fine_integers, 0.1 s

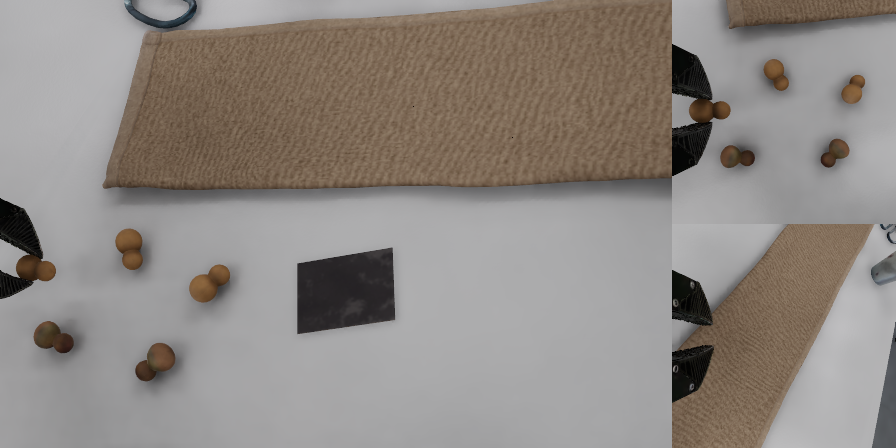R 475 -251 95, 38 48 -79, 60 -78 -19, 20. L 390 409 48, -1 -20 -98, -98 18 -3, 22. Camera 149 -211 710, 35 41 -84, 14 -91 -39
47470,-25111,9541,-25469,-7768,-7447,1986,38979,40928,4762,19204,-23014,2234,2173

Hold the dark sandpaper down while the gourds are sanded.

46450,-21575,9275,-24734,-8600,-7440,1897,38718,38626,5902,19070,-22446,3209,0
